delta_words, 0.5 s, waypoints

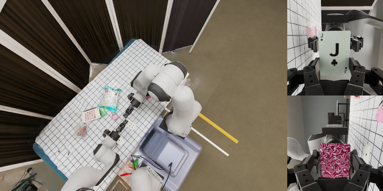R -148 1055 142, -60 0 -80, 0 100 0, 71. L -141 1059 102, 59 0 80, 0 -100 0, 52. Camera 1190, 0 96 28, 100 0 0

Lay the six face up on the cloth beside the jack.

R right 64 up 11 away 87 tipaway 14 tipright 11 close 1 L left 16 down 29 near 21 tipnear 30 cw 3 tipleft 10 close 10
